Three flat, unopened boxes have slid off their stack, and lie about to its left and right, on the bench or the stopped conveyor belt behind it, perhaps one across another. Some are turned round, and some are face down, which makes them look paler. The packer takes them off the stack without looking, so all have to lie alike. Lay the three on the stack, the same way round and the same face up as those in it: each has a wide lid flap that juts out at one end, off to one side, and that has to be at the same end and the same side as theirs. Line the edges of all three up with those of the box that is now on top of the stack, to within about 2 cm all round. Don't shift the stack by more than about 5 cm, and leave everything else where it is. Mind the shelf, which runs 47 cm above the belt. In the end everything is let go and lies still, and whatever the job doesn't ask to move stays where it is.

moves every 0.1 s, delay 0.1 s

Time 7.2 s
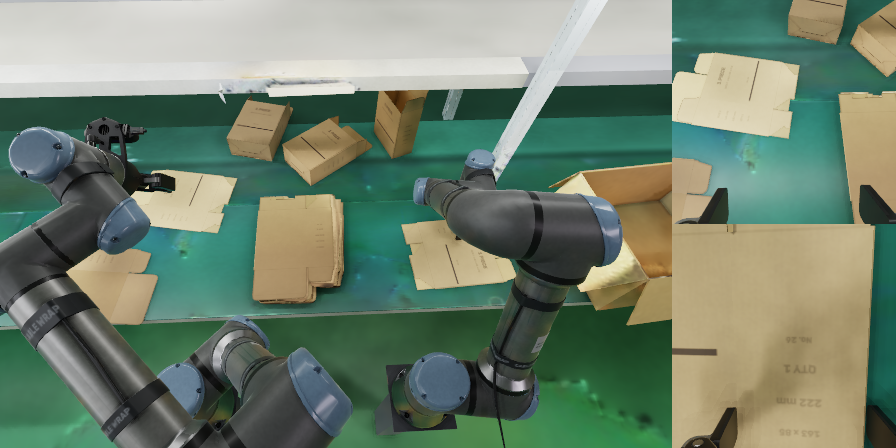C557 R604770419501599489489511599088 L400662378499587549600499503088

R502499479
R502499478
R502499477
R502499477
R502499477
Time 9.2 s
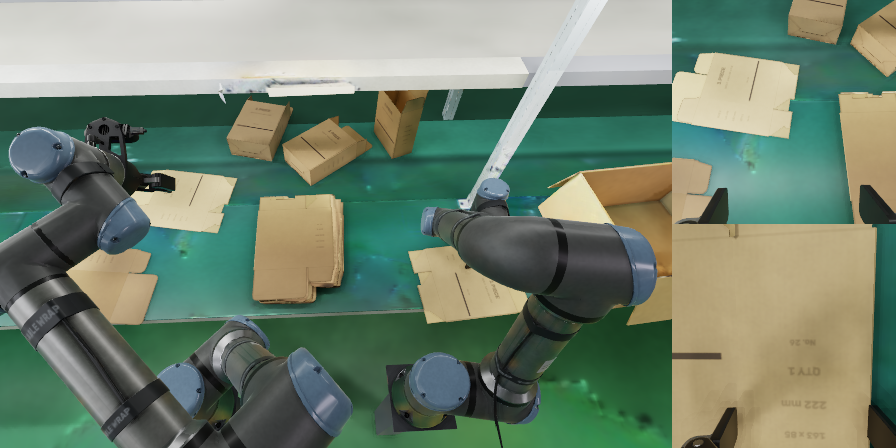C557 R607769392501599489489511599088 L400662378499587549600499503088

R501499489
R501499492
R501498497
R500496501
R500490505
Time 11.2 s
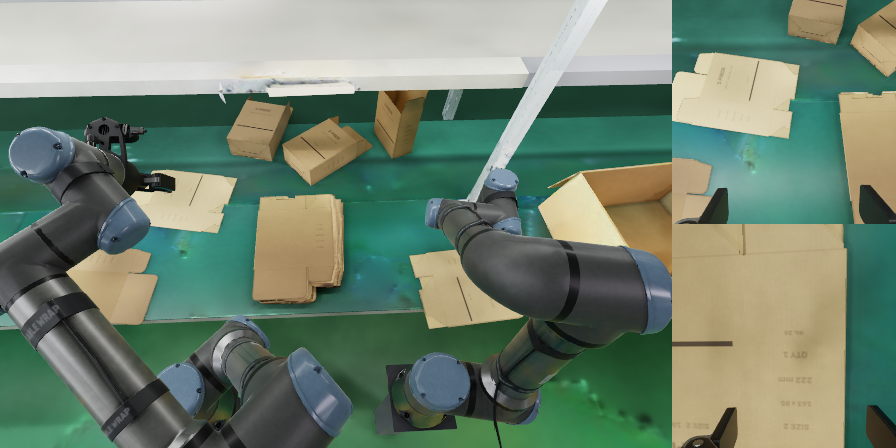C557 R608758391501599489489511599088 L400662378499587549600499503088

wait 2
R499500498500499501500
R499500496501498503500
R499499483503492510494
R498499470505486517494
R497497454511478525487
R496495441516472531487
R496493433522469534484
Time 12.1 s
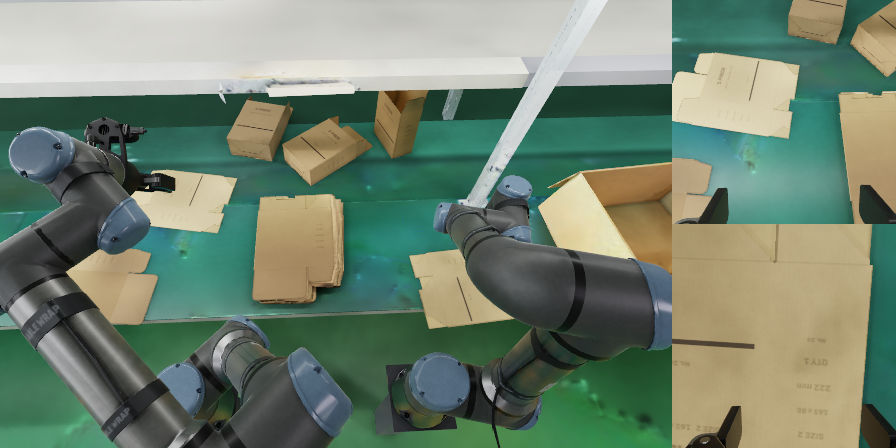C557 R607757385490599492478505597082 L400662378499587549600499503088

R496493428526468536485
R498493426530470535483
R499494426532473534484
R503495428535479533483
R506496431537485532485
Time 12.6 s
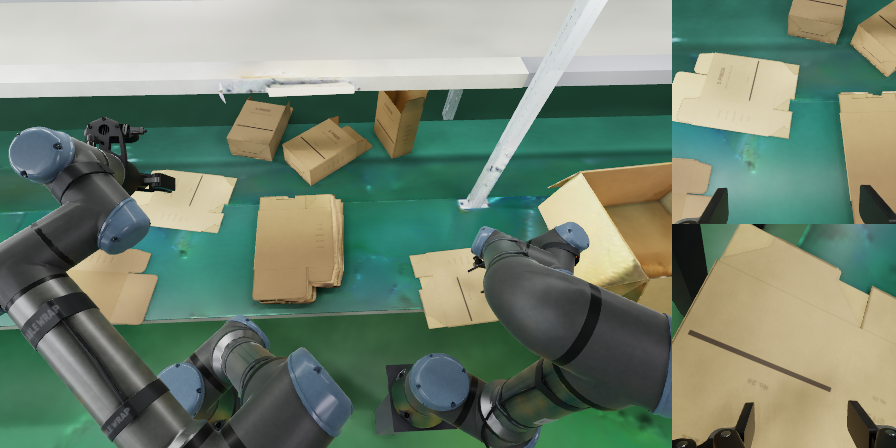C557 R608756364454588506453469583064 L400662378499587549600499503088

R510497436538492532483
R514497441539498531485
R520496450539505530485
R525496455540510530486
R532500464540515528492
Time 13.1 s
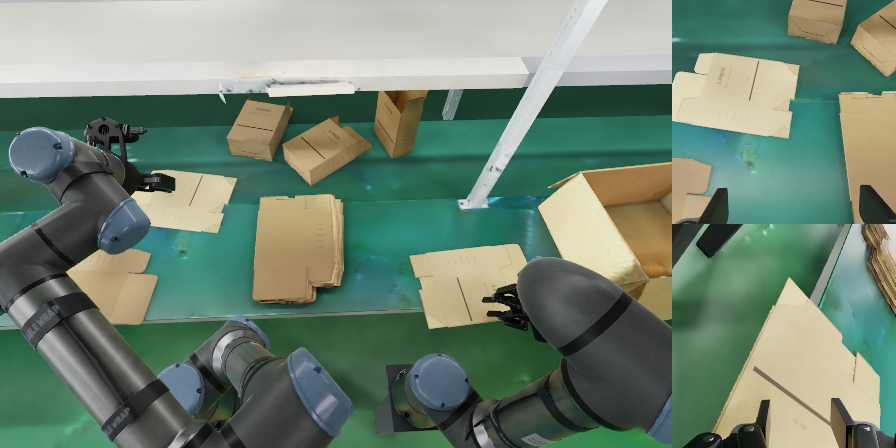C557 R612755343424557532467424556043 L400662378499587549600499503088

R537503470541519526493
R543514478542523520500
R547524484543527515500
R547533490538528508500
R545539493534528503500
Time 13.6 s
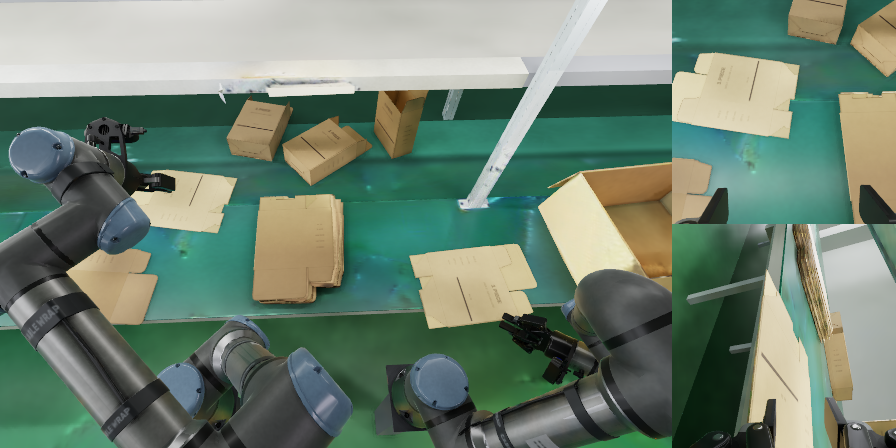C557 R622757337423520561495404526037 L400662378499587549600499503088

R535534496524522500500
R525528497517516499500
R515518498510510499500
R508511499505505499500
R504506499502503500500
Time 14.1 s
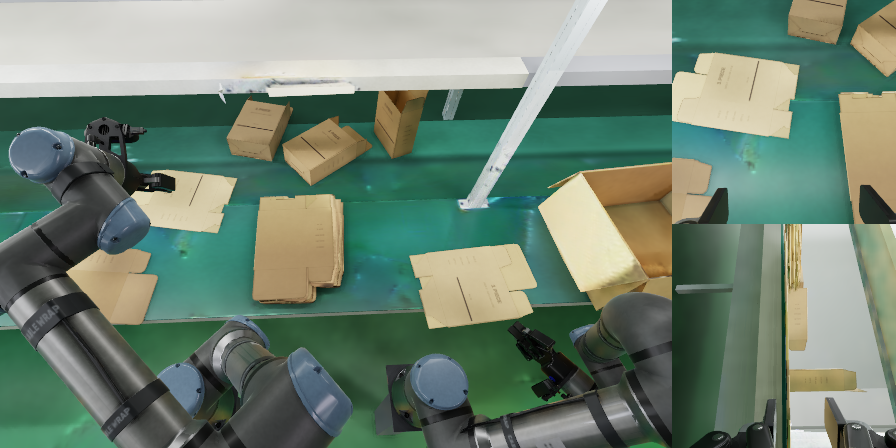C557 R632765336438501578500400502037 L400662378499587549600499503088

R501503500
hold
hold
hold
hold
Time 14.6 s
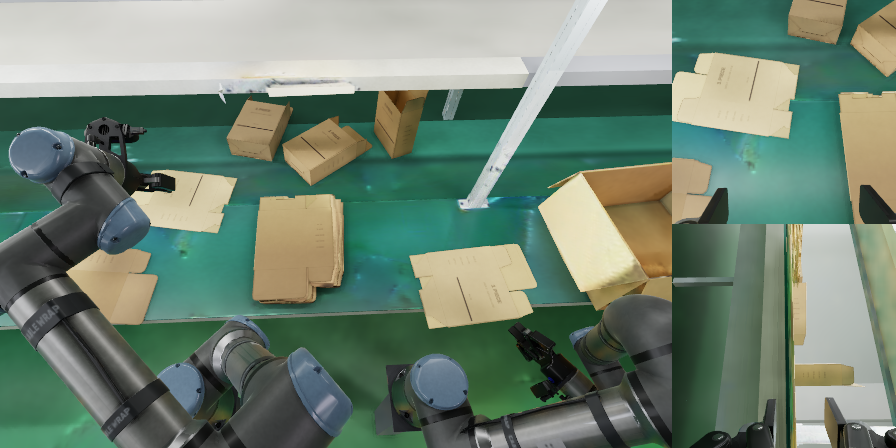C557 R633766336439500579500400501037 L400662378499587549600499503088

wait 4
R499500502
R498500504
R492500511500500500490
R487500519500500500490
R483500524501500500489
R481499527
R484499523501500499471
R487499518500500499473
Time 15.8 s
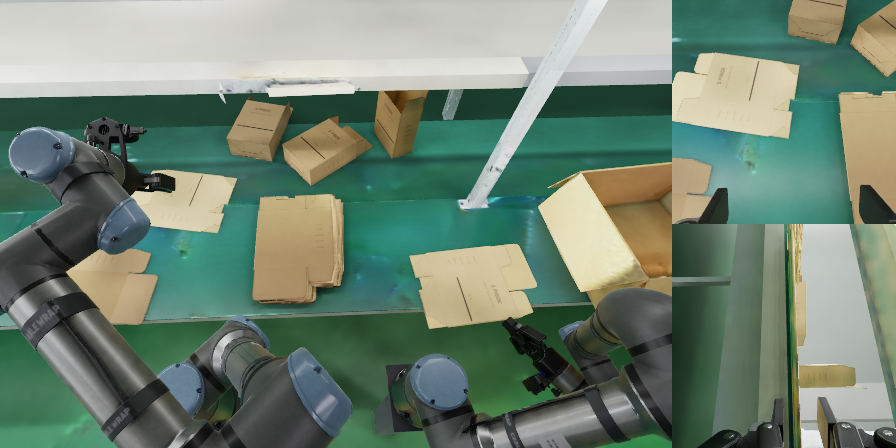C557 R628767341439500580501400500027 L400662378499587549600499503088

R492499512500500499473
R495499507500500499474
R498499504500500500487
R499499502500500500495
R500497502500500500495
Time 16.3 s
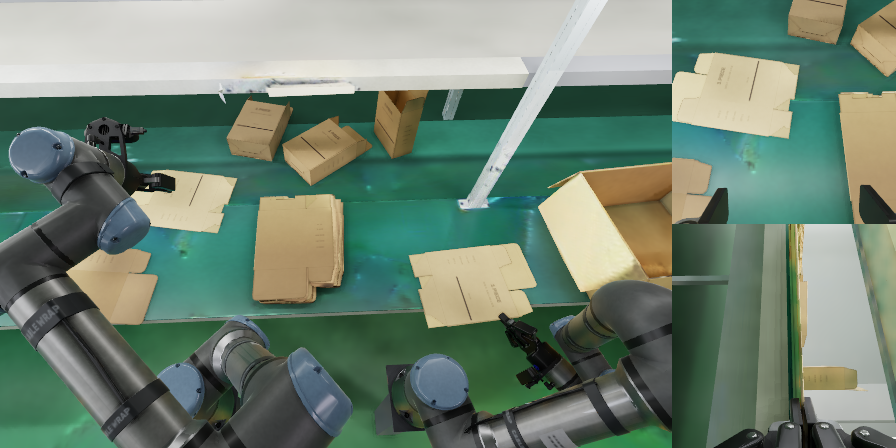C557 R626767344439500580500400500005 L400662378499587549600499503088

R500495501500500500495
R500486501
R501477500
R501470500
R501465500
R500470500
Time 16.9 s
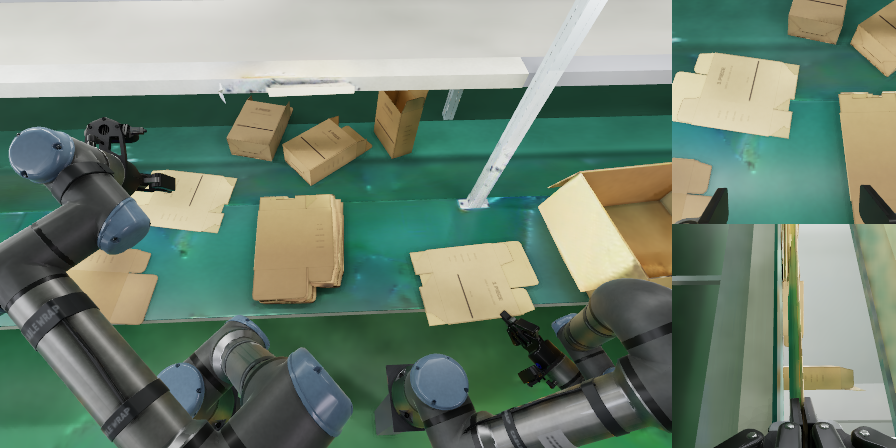C557 R626762345439500580500400500005 L400662378499587549600499503088

R500476500
R500484500
R500491500
R500495500
R500497500
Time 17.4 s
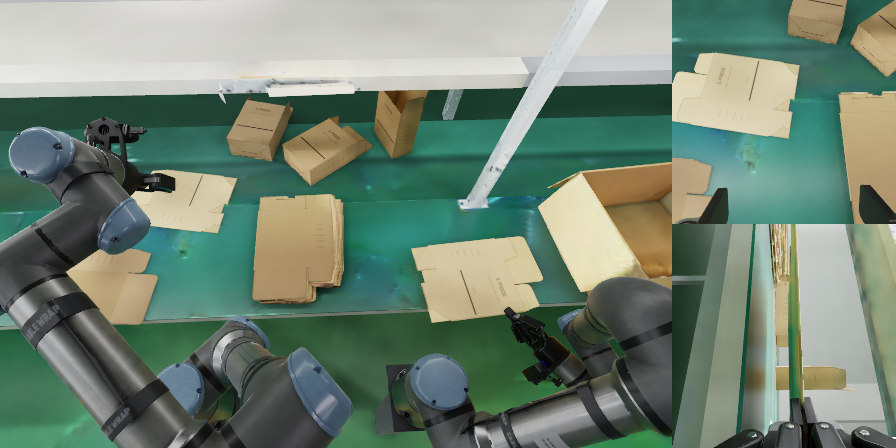C557 R626756345439500580500400500005 L400662378499587549600499503088

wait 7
R498499501500499500495
R496498503500498500495
R484489512500492499495 L502502501500501499500
R472481520501487499495 L504504502499501498500
R454470530501479499495 L517514506497505490494
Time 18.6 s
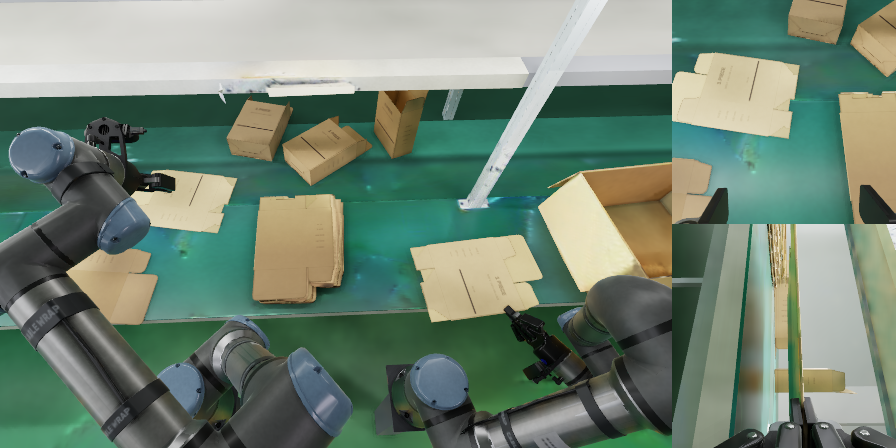C557 R624754346438500578500400500005 L400662378499587549600499503088

R441462538501474499495 L530525510495508482494
R430456543500469500495 L548537515493514471487
R424453545499466500495 L562546518491517463487
R420452546498464501495 L573551519489520457484
R418453546497464502495 L580554519488522454486
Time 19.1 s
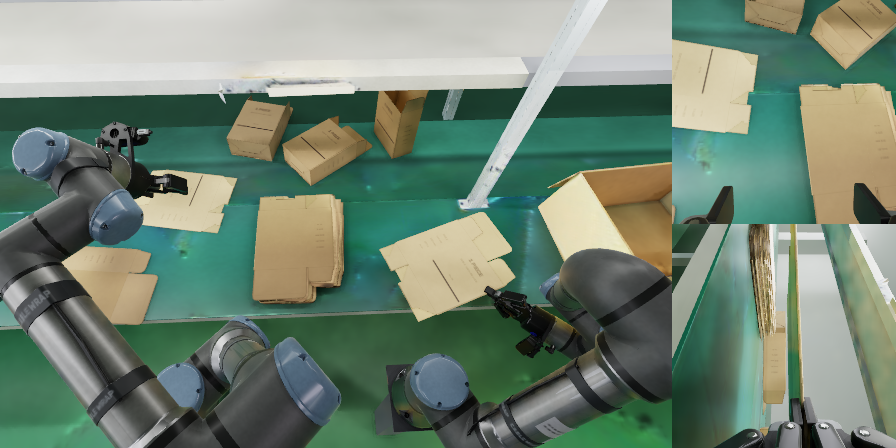C557 R607743357419500559499400499005 L410670381522587544597478494079

R418453546497463502495 L584554517487522452483
R419454546497463501495 L586553515486522452485
R419454545498463501495 L587550512485521451484
R420454545499464500495 L588548510483520452485
R421454545500464500495 L588546506481519452488
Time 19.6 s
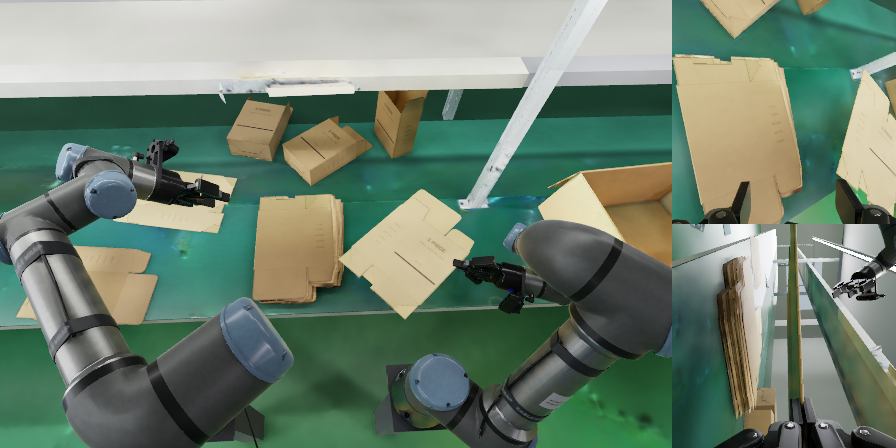C557 R582729370403500524501400502005 L435687387570568523571433479060

R422453545501464500495 L588544503480518453489
R423454545502464500495 L587542500478517455494
R423454545502465500495 L586540498477517457500
R429459542502468500495 L578535499478515463500
R435464538501471500495 L571530500479513467500
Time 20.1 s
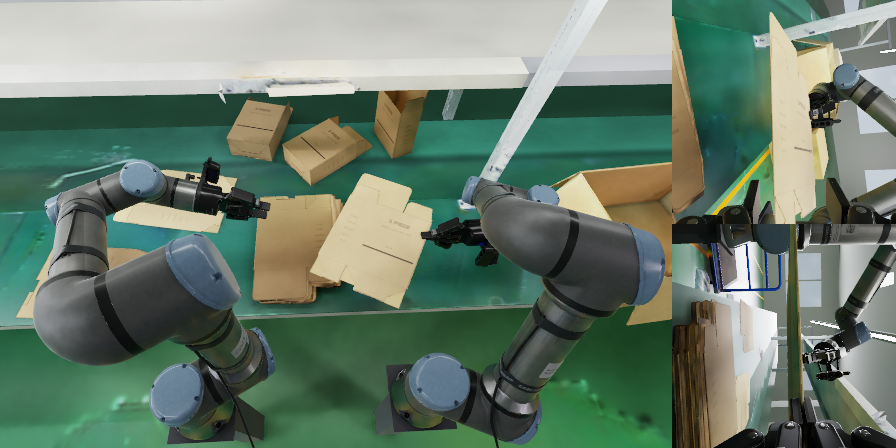C557 R559715383401500487500400501005 L461700389596528497527405485049

R451473528501478500495 L553522501484510476500
R465482519500485500495 L537516502488507484500
R479490511500491500495 L522510502493504490500
R489495506500495500495 L512506501496502495500
R495498503 L506503501498501497500
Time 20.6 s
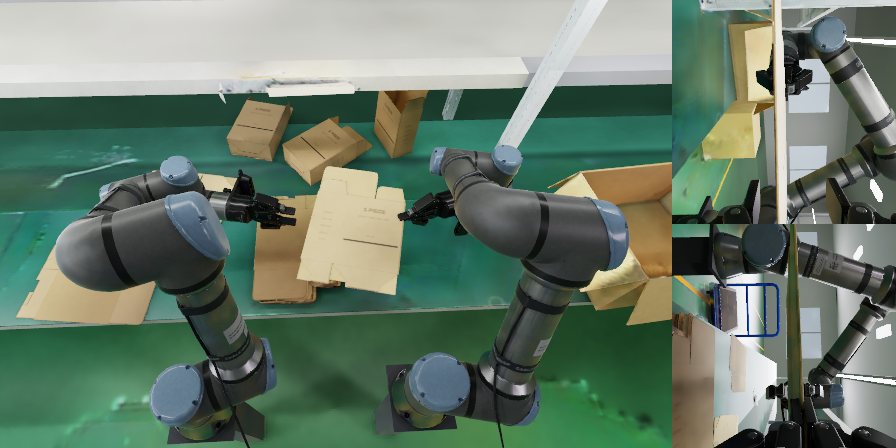C557 R545707390406500466500400500005 L476706390599502484502400499049

R498500502 L503501500
hold
hold
hold
hold
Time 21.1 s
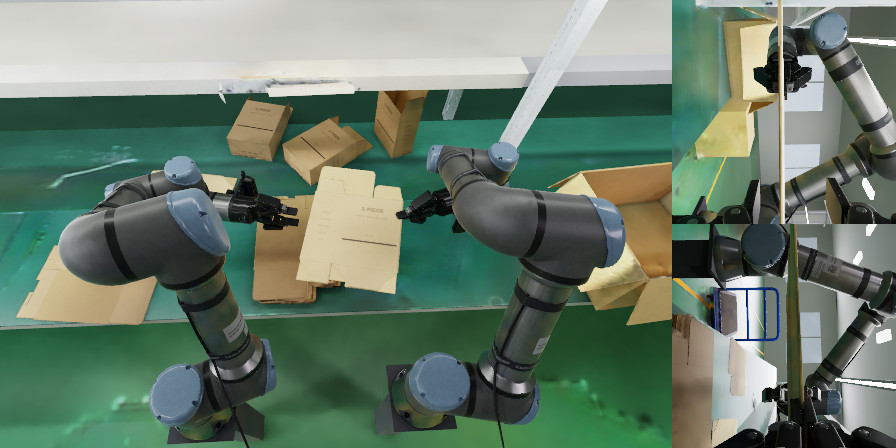C557 R544707391407500464500400500005 L477707390599500484500400500049

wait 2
L503500500
L505501499
L516501497500500500488
L525502495500499500488
L532502493500499500487
L536502492
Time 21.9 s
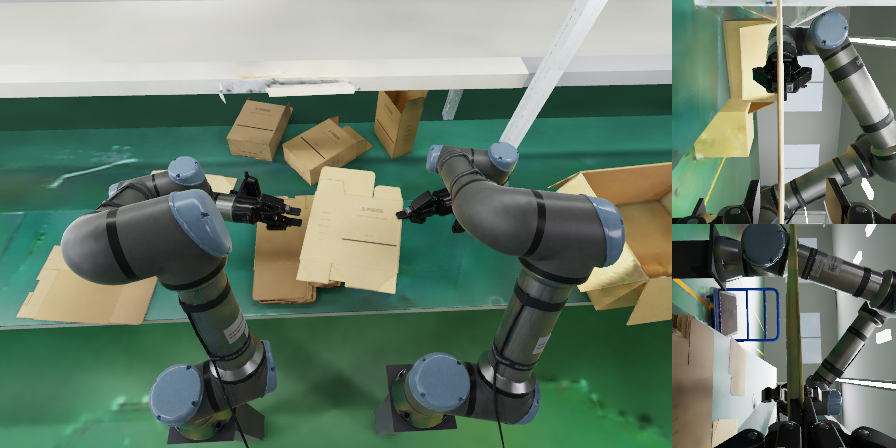C557 R544707391407500464500400500005 L481707389599500484499400500044

L531501493500500501461
L524501494500500501464
L516500496500500500464
L509500497500500500464
L505500498500500500478
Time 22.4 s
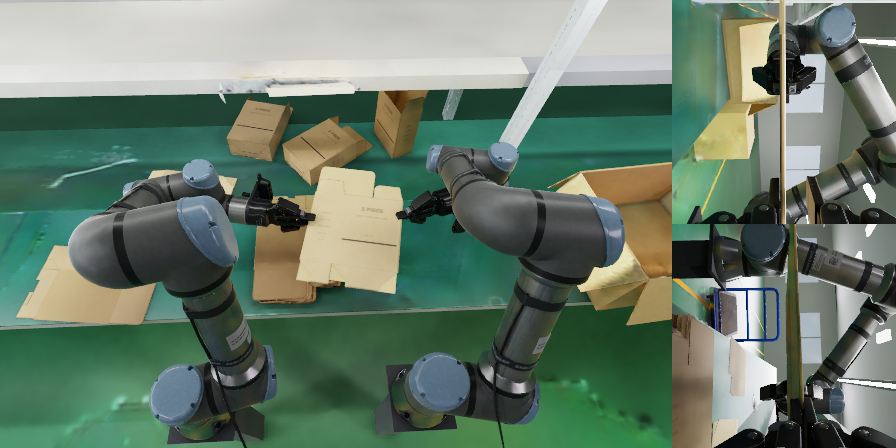C557 R544707391407500464500400500005 L489707388599500484500400500014

L502499498500500500494
L502499498500500500495
L501499498500500500495
L501499499500500500495
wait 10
R499499500500500500526
R499499500500500500526
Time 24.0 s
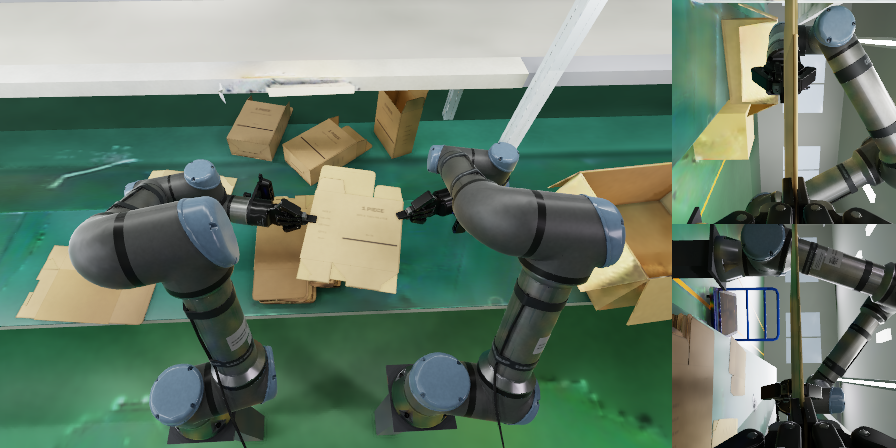C557 R544707391406500465500400500005 L490707388599500484500400500005

R499499500500500500526
R499499500500500500526
R499499500500500500515
hold
hold
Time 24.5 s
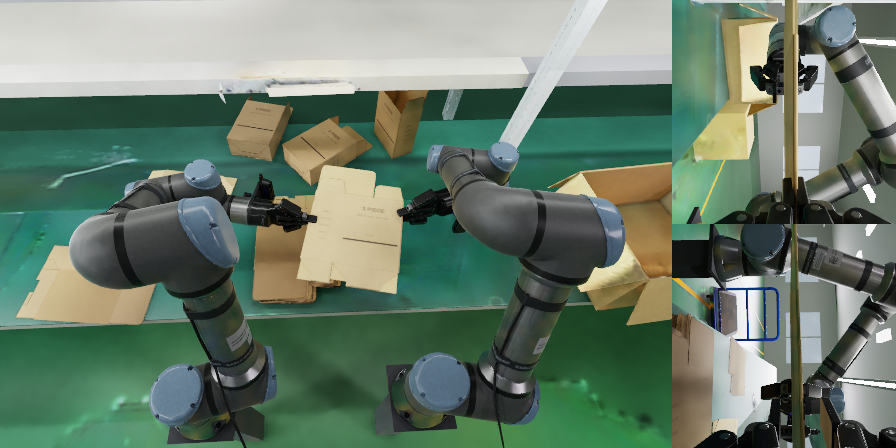C557 R544707391406500465500400500031 L490707388599500484500400500005

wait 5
R502501501
R503501501
R511501504
R519501507
R530501510
R539500512
R546499505496498494505 L499500500498500500495
R551498496492497488505 L498499500496500501495
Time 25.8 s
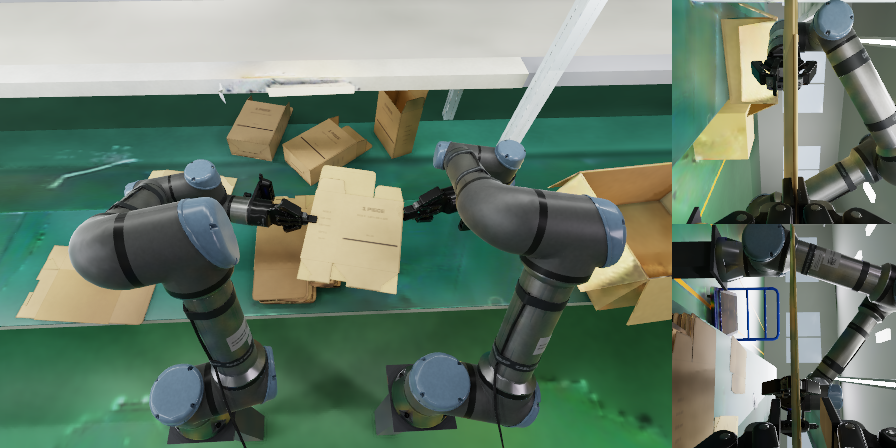C557 R550707393406500465500400500031 L490707388599500484500400500005

R554497482484497475507 L490494502483499503495
R555496471477498463507 L483489504471498505495
R555492464470502453505 L472482507454497508495
R554489461466506445500 L464476510441497510495
R549485463462513441505 L458474513431497512495
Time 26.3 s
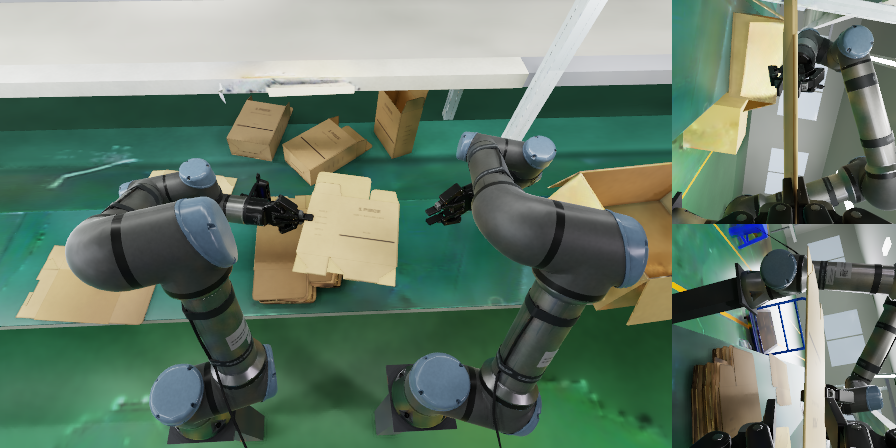C557 R565706388410519460472405516037 L486705388599500486503403522005

R545482464460519437500 L453472515425498512495
R538478468459527436505 L450476517422498512495
R532474470458533435500 L448481518420498512495
R524472474460542435505 L447491518419498512495
R517470478462549435500 L446500517418497511495
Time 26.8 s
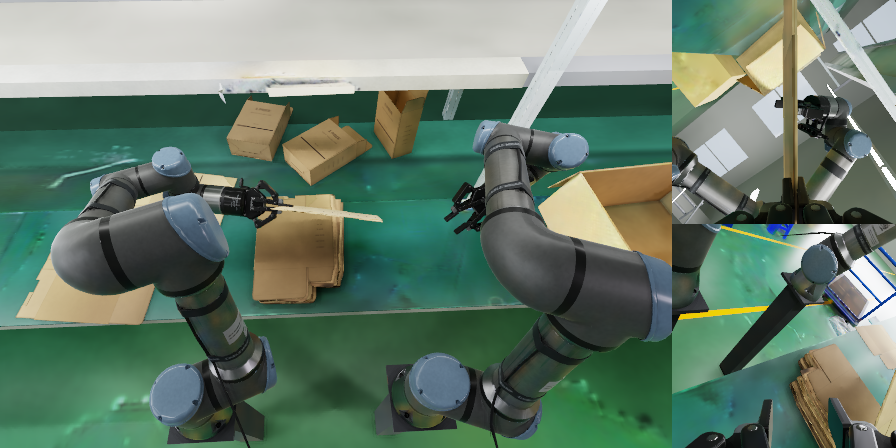C557 R577701379426554460433446551043 L472698392599500488510447584005

R510469484466557438500 L448514515418496510495
R505468489471565440500 L449525513419495510495
R500467495477573444500 L453539510420494509495
R496465501482579447500 L457550509421494508495
R492462506488586453505 L463562507422493506495
